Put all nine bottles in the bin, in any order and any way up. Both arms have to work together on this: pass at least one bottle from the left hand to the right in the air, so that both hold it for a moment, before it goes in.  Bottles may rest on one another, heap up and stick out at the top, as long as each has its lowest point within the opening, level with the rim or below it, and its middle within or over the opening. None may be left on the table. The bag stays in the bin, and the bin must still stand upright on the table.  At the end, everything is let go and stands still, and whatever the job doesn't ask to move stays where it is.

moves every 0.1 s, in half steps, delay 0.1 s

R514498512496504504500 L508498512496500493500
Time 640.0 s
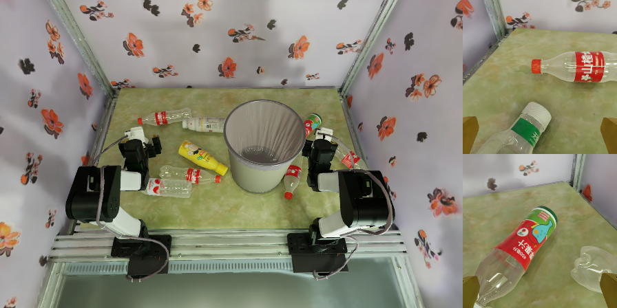C559 R579710392522538590597502476093 L407713395475536590597507524093

R528496526493508507500 L519496523493502487500
R536490541491512511500 L526490533492502480500
R540484551488514514500 L531482542492500474500
R535490549485514517500 L536486538488500473500
R531498545483512516500 L537494531485500473500
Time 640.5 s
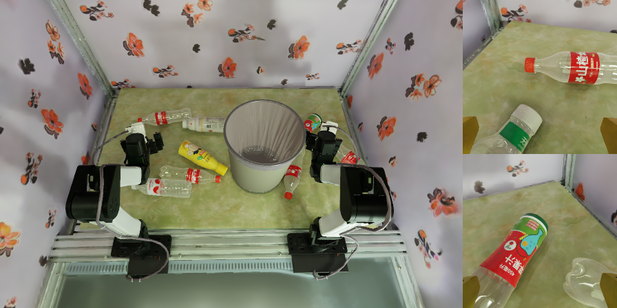C559 R585708398526542587595504469093 L409713399478542588597500525093

R526506542480512519500 L537500525481500471500
R522510537477512519500 L539504521480498470500
R516508537477512519500 L539506518477498470500
R515510536477512519500 L541510514477496470500
R512514533477512519500 L539514510474494470500
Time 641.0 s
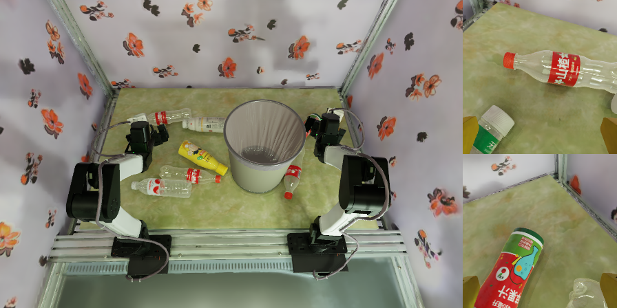C559 R589706408528552580592510462093 L416712403484553583596487526093

R511516529475512518500 L541516505471494469500
R506518527474512519500 L541514503468492469500
R503518527473512518500 L542512498467490468500
R502520526473514518500 L541514491465488469500
R498522521471514516500 L543516484464486471500
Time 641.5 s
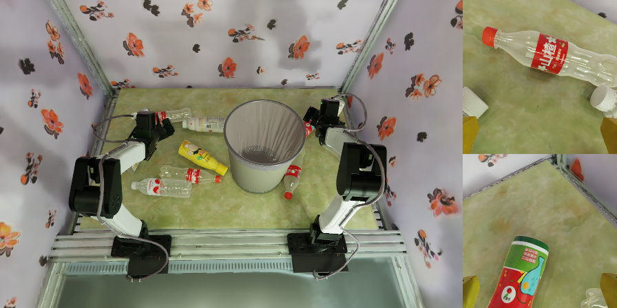C559 R590706416527565571588513455093 L422713405491567574591476534093

R497524517471514516500 L542516480463484472500
R497524514470514515500 L542514477461484473500
R494524511469514513500 L540510473461482473500
R490524510469514513500 L541508467460482475500
R487524507467514512500 L541508462458480476500
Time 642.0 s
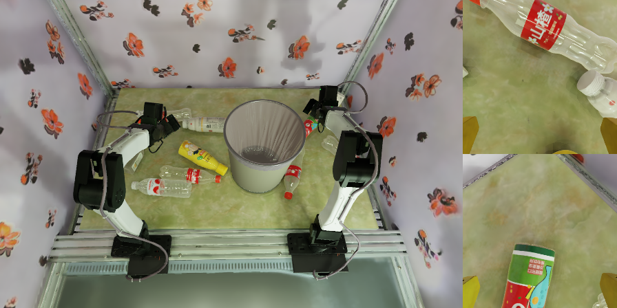C559 R591708423526576560583514447093 L430714403496581559583470547093

R486526502467514512500 L542508460457480478500
R486526497467516512500 L541508456454478480500
R487528493466516510500 L541506453454478480500
R486528488466516510500 L541504447452476482500
R485528487464514509500 L540504443452476485500
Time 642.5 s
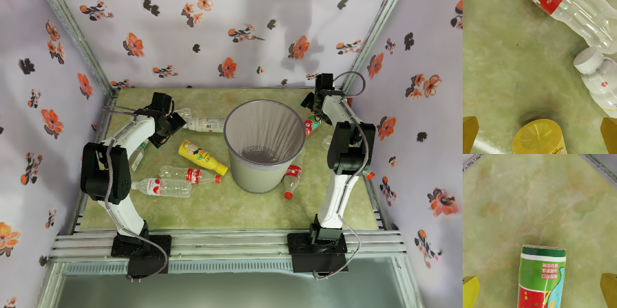C559 R589709429523585547578512439093 L438713399502591541573471562093

R482530481464514509500 L541504442449474487500
R482530478466514508500 L541506442451474489500
R480530473466514508500 L540506443449474490500
R481528471467512506500 L537508443452476493500
R485524470472510505500 L528506448456480495500
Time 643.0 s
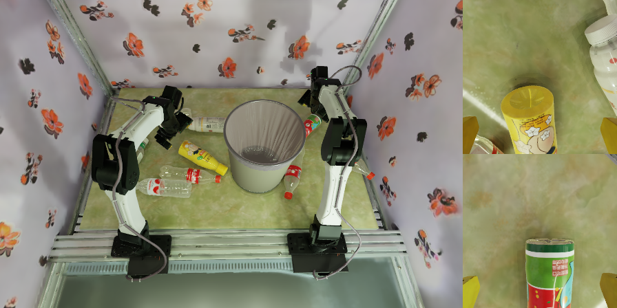C559 R586711431522592533573507432093 L447712395506598521561480577093

R488522470476508504500 L524508453462482498500
R492518471480506502500 L521508458468484498500
R495516477484504501500 L518508464470486498500
R493514481487502501500 L518508467472488499500
R493514484489502500500 L518506469472488499500
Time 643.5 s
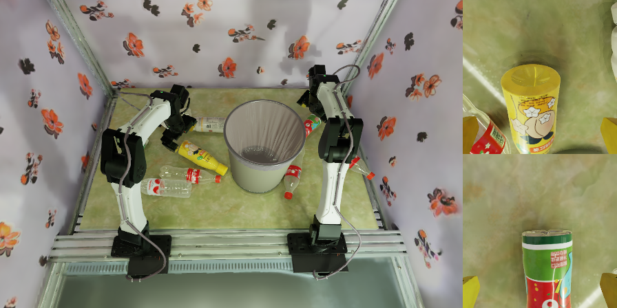C559 R586712429521594526570504429093 L452714392508599507553490584093

R495512489492500500500 L519506468473490501500
R497508491 L516504468476492501500
R502504496 L508502468479494501500
L502500470482496501500
L499500473484496501500
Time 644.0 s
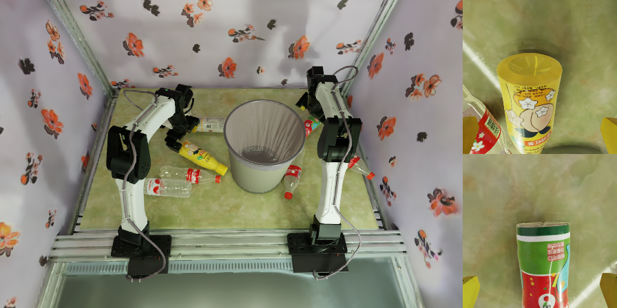C559 R585714428521595522570501429093 L455714391509600501549494587093

L499500476486498502500
L499500476486498502500
L499500479487498501500
L499502482489500503500
L499500484493500501500
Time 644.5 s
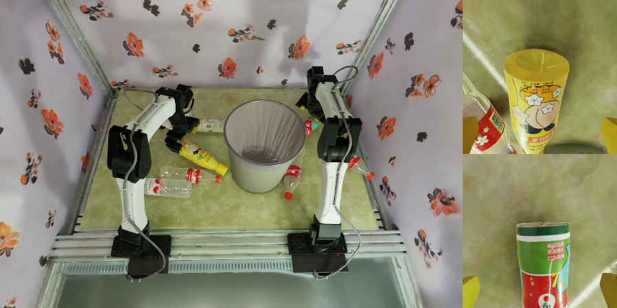C559 R585714428521595522570501429093 L455714389509600497548498588093

L500500492
L500500497
L499500499
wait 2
R503522500 L499520501500508500500
R506542500499498499500 L500542503500514500500
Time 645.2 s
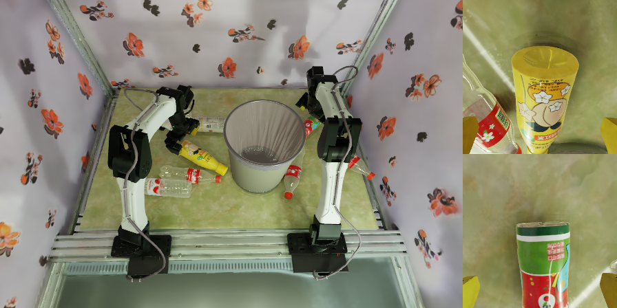C559 R585714428521595522570501429093 L455714388508599495548501588093

R508568506 L500568503500514500500
R511578517 L500592506501512501500
R511570526507496499500 L501590510503510500500
R512560527510496499500 L504576516507508499500
R512542527510498499495 L505554520511506497495
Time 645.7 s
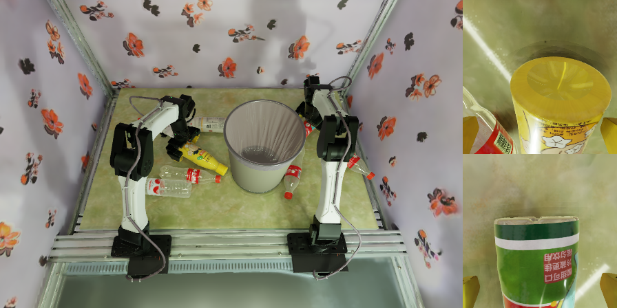C559 R585727426521596517571497429093 L454726386507599490551505586093

R511530526510498499495 L504542518511506497495
R509518524508498500490 L504530516509506497490
R505512517507498499490 L502522514507506499490
R505508511506498500490 L501518510504506499490
R504506510504498499490 L500518506503506500490
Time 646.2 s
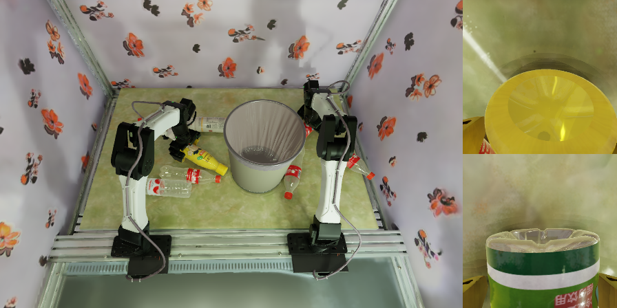C559 R586732428521596520571499429079 L454730387508599493551502586079

R504504510503498500490 L500518506503506500490
R504504510503498500490 L500516506503506500490
R505502509503498500490 L500514503501504501490
R504502507503498500490 L499510501501504501490
R501500507503498500490 L499506501501502501490
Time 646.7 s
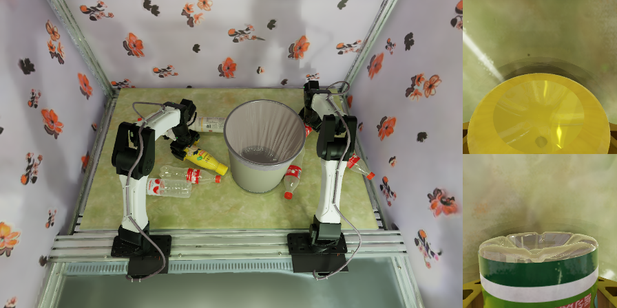C559 R586732429521595521571499430061 L455732388508599494553501585064

R498500504501498501490 L500506500500502500490
R497500500500500500490 L500506500500500500495
R497500500500500500495 L499506499500500500495
R497500500500500500495 L499504499500498500495
R499488501501500501495 L497490503501500501505
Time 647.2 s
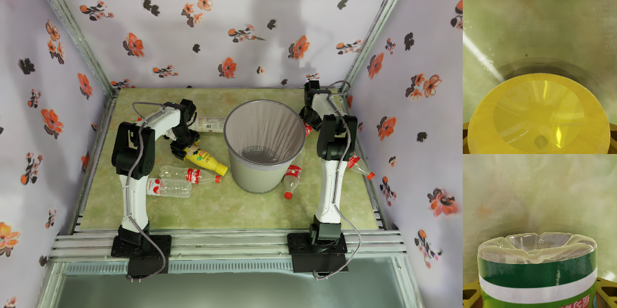C559 R587732429521595522572500430058 L455732388509599494554500584063

R500474503503500500505 L496474507504502502500
R504456504506500500500 L492456515510508502500
R505440506510500499500 L491438525516512502500
R508420509514500500500 L488418536523516503500
R512400510518500499500 L485398545530518505500
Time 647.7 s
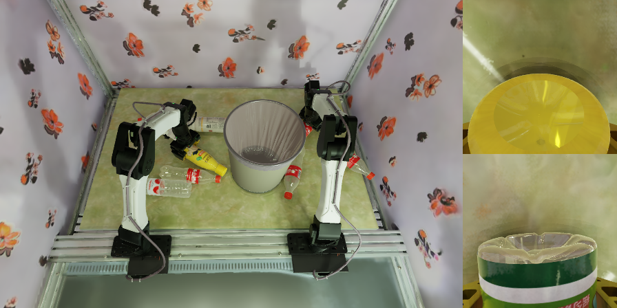C559 R587732429521595522572500430058 L455732389509600495557499582063

R515374513524500499500 L482376550537522507500
R517350515528500498500 L479358550542524507500
R515348513528500498500 L477338552546528508500
R508376509524500499500 L481362538539520507500
R507388504521500499500 L478358535541522508500
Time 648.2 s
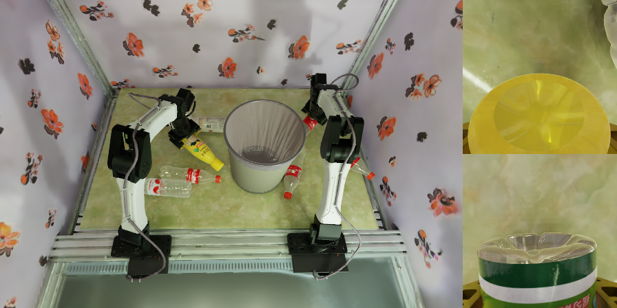C559 R590720431523593530571506430058 L455719396508599511569487571063

R503412500516500499500 L479360528539522510500
R501424499511498500500 L482348531544524511500
R500430497511498500500 L485346528544520508500
R500432497511500500500 L488342519545520507500
R500432497511500500500 L490342512545520507500
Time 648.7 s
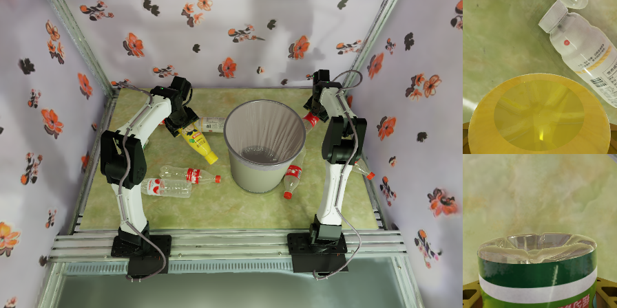C559 R590716432523592533571507430058 L454705401508596526579478557063

R500432497511500500500 L493346510542520507500
R500438497508500500500 L498340504544522505500
R499456499506500500500 L503338500547522506500
R500480500 L502340493544522505500
L505336487547520506500
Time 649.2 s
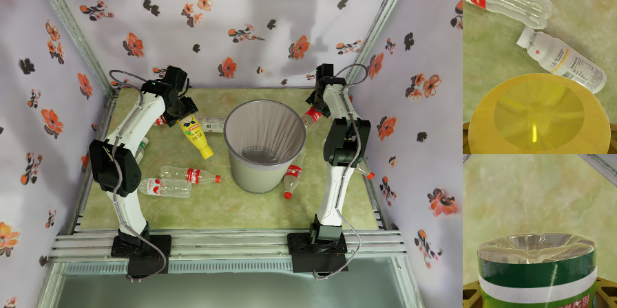C559 R590707432523590538571511431058 L455689402510591540587473540063

R499510496 L505332487548520504500
R499510499 L505336482547520503500
R500508500 L505334479548520501500
R500508503 L506334475550520500500
R500508503 L507336469548518501500
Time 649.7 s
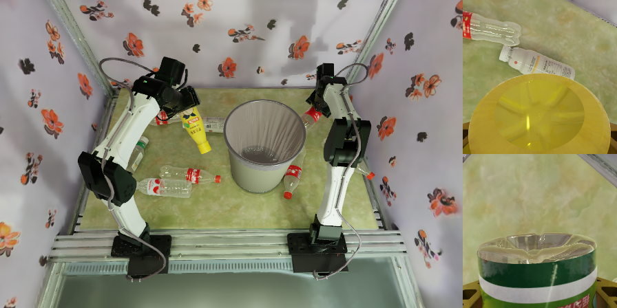C559 R590707431523590537571511431058 L459672400516583553593469521063

R500508503 L508334468552518500500
R500508503 L499358476542512498500
R500506503 L498358472544512497500
R500506503 L501354475547512497500
R500506503 L508344465551514496500
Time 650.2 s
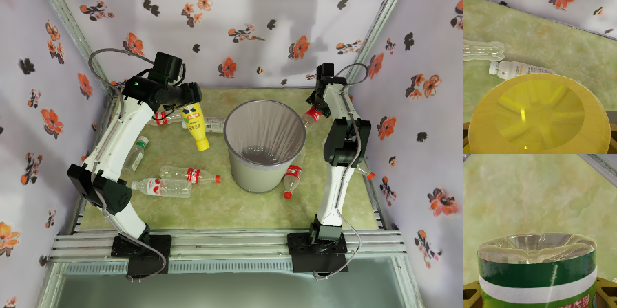C559 R590707431523590537571511431058 L463659397522575562595469504063

R500508500 L504354472547510494500
R500510500 L502344470551510493500
R500510500 L499342473553510492500
R500510500 L508334468557512490500
R500508500 L502348473551508490500
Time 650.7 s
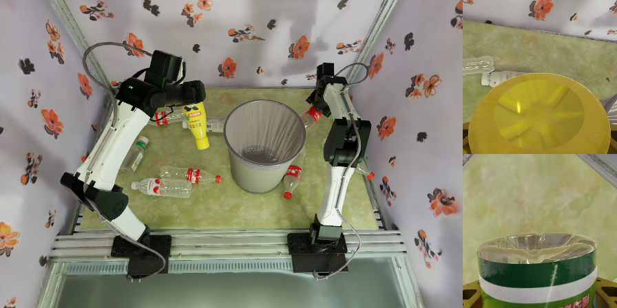C559 R590706431523590538571511431058 L467649392528568568595471490063

R500508500 L507340469554510487500
R500508500 L505342470554508487500
R500506500 L498358474548504487500
L504354472550506486500
L505350470550506483500
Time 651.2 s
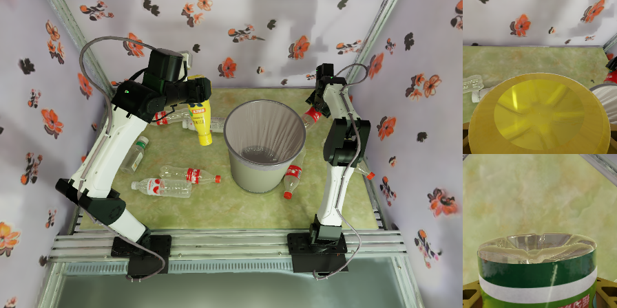C559 R590707431523590537571510431058 L473639389535559573594474476063

L499358473547504483500
L498358472546504481500
L494360473546502481500
L491364473543502481500
L492366474542502480500
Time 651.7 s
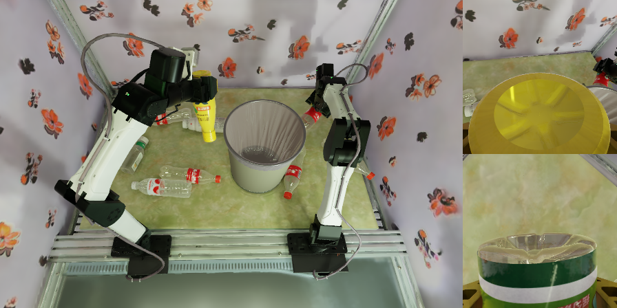C559 R590707431523590537571510431058 L478634388540552575592477467063

L489368474539500480500
L491372473539500480500
L491376476536500480500
L489382477534498481500
L488382478534498481500
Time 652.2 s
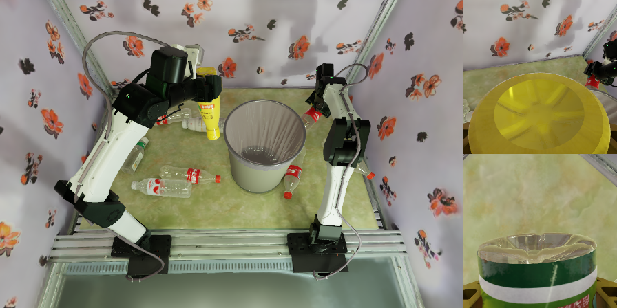C559 R590707431523590537571510431058 L482629386544548576590478462063

L489386480533498480500
L485394484532498481500
L481400485529496481500
L479400487529494481500
L478402485527494482500
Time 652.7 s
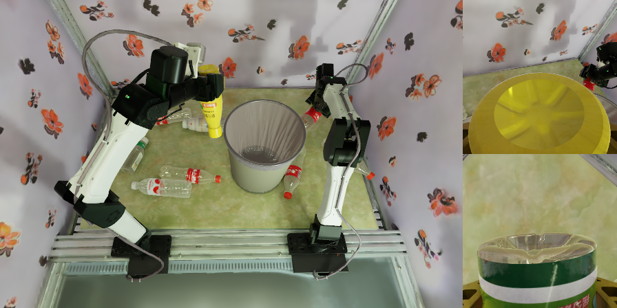C559 R590707431523590537571510431058 L483627385546545577589478459063

L478402485527494482500
L476404487526494481500
L479412487525496482500
L482434487517498486500
L486458491512498492500
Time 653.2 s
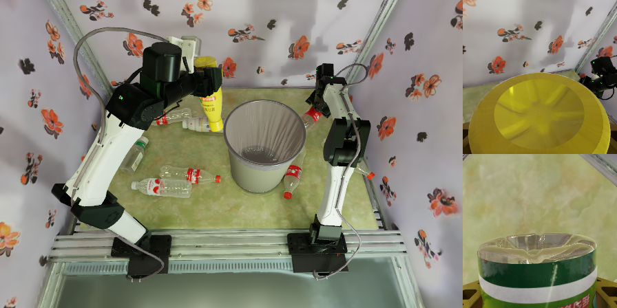C559 R590707431523590537571510431058 L482618384547536581588477459063

L493484498504498496500
L498506504
L503516506
L504516504
L504516504
L504516504
L504516504
L504516504
L504514504
L504514504
L504514504
L532510508499508501500
L563504512501514501500
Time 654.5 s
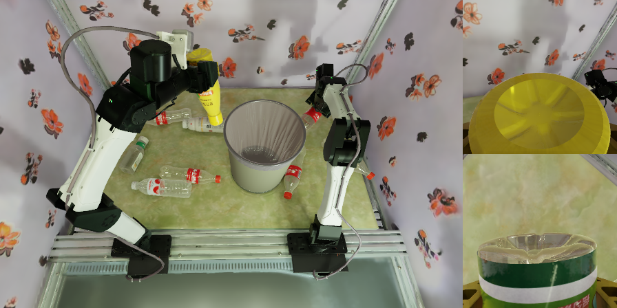C559 R590707431523590537571510431058 L481613383548530583588476458063

L565500510503516500500
L576490502506518497500
L578476495510522493500
L588466491513524490500
L592478493513526493500
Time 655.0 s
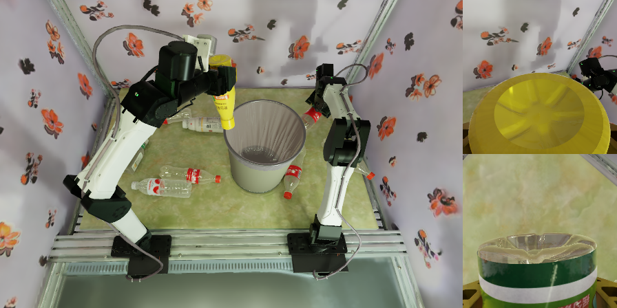C559 R590707431523590537571510431058 L493619386552535578585477453063

L594494491510526496500
L594504491506526497500
L568490491507522496500
L565496488506520495500
L564500483504520496500
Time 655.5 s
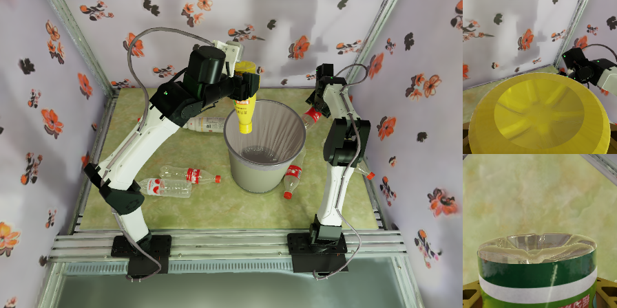C559 R590707431523590537571510431058 L508626387559537572581479445063

L577512480504524496500
L566512485503520497500
L563530488500520503500
L561544489498518504500
L570558486496520507500
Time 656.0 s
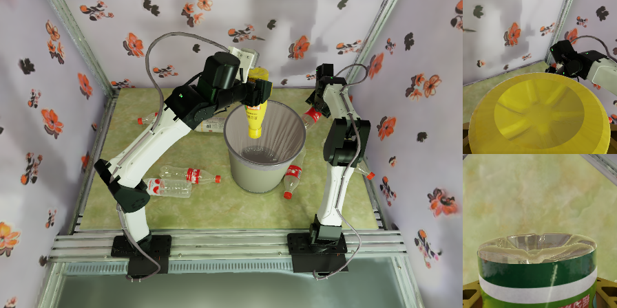C559 R590707431523590537571510431058 L517630385563539567577479440063

L567576486493518510500
L561582489493516513500
L551584490491514514500
L538550491496512507500
L531552492496510507500
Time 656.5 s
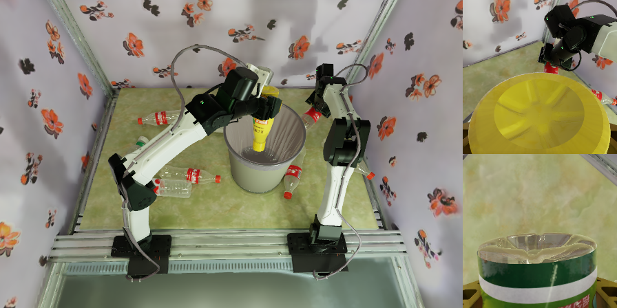C559 R590707431523590537571510431058 L526647384562549561576482437063

L529560492495508510500
L529576492493508513500
L529558492495508510500
L523566495494506511500
L520570498493502513500
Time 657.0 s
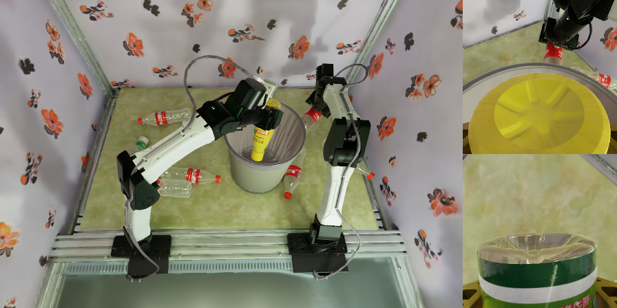C559 R590707431523590537571510431058 L528659383559558557576484437063

L517580498491500514500
L517590500488498514500
L513598502487496515500
L510580505488494511500
L507578507488492508500
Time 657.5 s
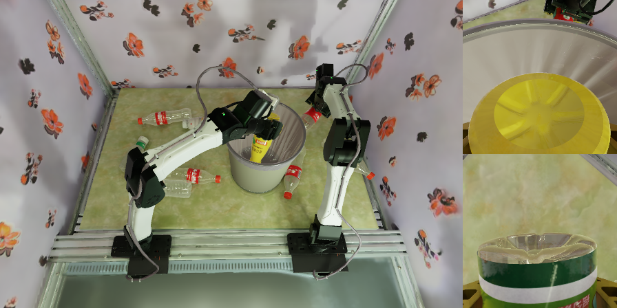C559 R590707431523590537571510431058 L529675383552567553578488439063

L504580507487488507500
L505560506491490505500
L503564509489490505500
L503562509490490504500
L501556507490490504500
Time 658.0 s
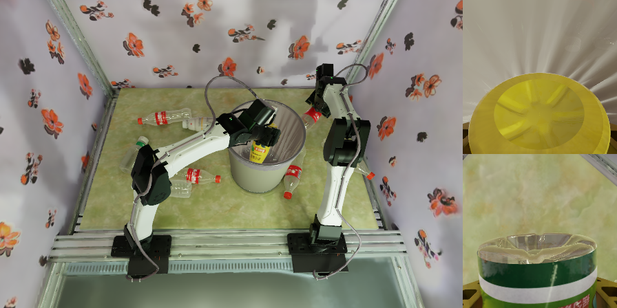C559 R590707431523590537571510431058 L529688383546574550581488443063

L500556508490490504500
L498550510493490504500
L497546508493490504500
L497542508494490503500
L498534507494492503500
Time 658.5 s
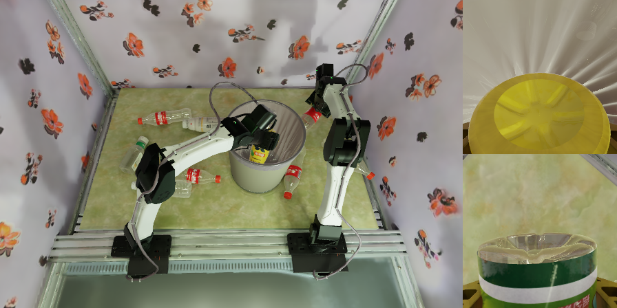C559 R590707431523590537571510431058 L528696384542577548584488447063

L497532506494494503500
L497530506494494503500
L496532507494494503500
L494536508494492503500
L494536508494492503500
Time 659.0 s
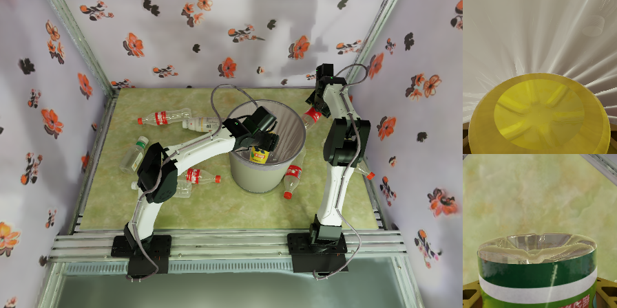C559 R590707431523590537571510431058 L528699384540578548585487449063

L494530508494494503517
L497522508497494503517
L497516508499496501511
L496516507
L496516507
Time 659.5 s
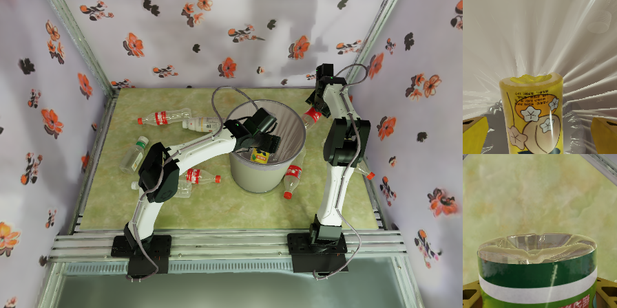C559 R590707431523590537571510431058 L528701384539579547586487451079

L494518505
L496514504
L496510501
hold
hold
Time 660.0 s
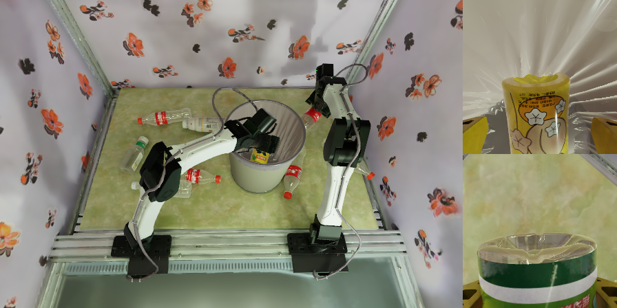C559 R590707431523590537571510431058 L528703385538580547587487452079

L500496500
L500496500
L500496500
L500496500
L500496500
L500496500
L500496500
L500496500
L500496500
L497468494
L495440489500500497500
L502400479499498487500
L514362471499496476500
L522332460498496466500
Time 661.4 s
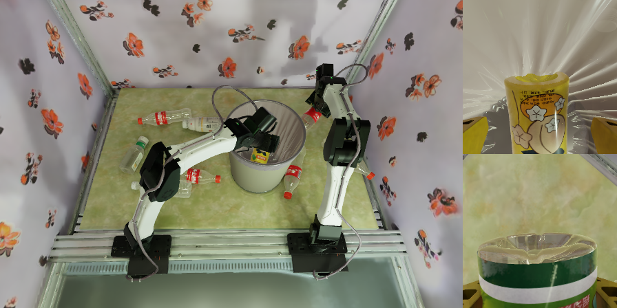C559 R590707431523590537571510431058 L528700385538580547587486453079

L515358461499498470500
L520352448497500467500
L513350438493500463500
L510336435488500459500
L503366442490502466500
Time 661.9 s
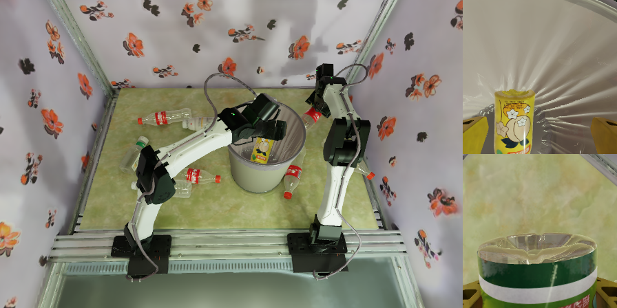C559 R590707431523590537571510431058 L531679383547572551587472459079

L486372447490500469500
L470382448487500471500
L447390456485496473500
L430388464487494474500
L410402475486490480495
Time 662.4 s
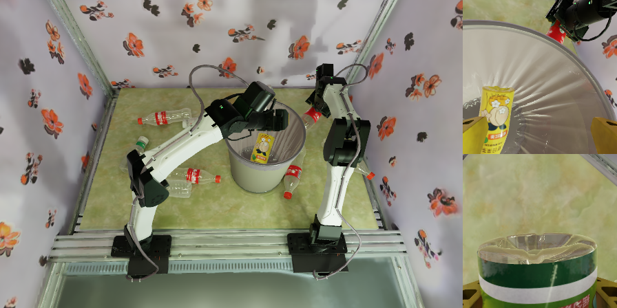C559 R590707431523590537571510431058 L529662378555567550583457465079

L400424482486488485495
L403446482483488491500
L406472479482490495494
L407490478479490498495
L406502476477490499500
